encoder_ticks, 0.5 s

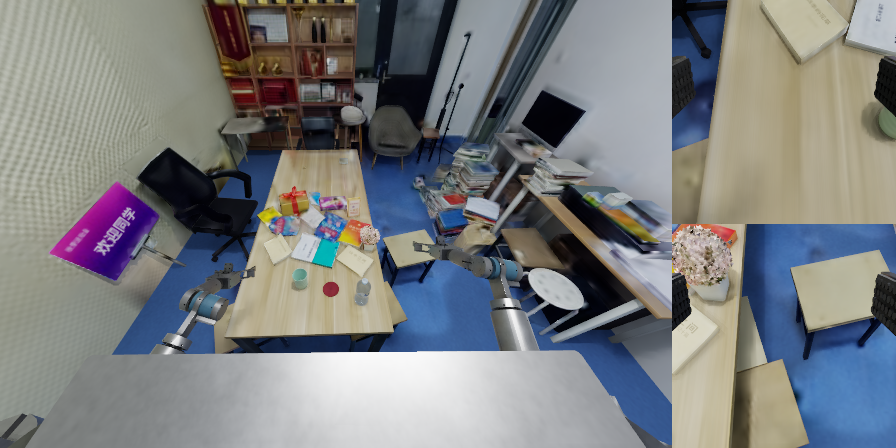R joints 111 -76 -86 -79 19 52 -9, 631 -394 386, 75 1 -66, 1 -100 -1, 92. L joints -79 -91 103 -100 17 46 -20, 557 398 307, 71 1 -70, 3 -100 1, 92. Torso joints 359. Base. Camera 51 0 1121, 69 -1 -72, -1 -100 0
3307,1178,1073,1150,2260,2643,1946,92,1146,1018,3221,910,2237,2572,1820,92,359,0,0,2048

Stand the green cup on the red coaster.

3307,1178,1073,1150,2261,2643,1946,92,1146,1018,3221,910,2237,2572,1820,92,359,24,5,2049
